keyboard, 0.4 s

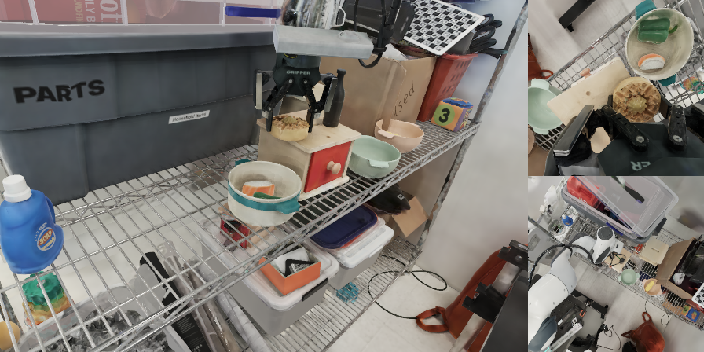R 68 231 562, 0 100 0, -99 0 -16, 71. Camera 353, 5 51 86, 100 -10 0

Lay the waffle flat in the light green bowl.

> d5 r33 s9 q3 x40
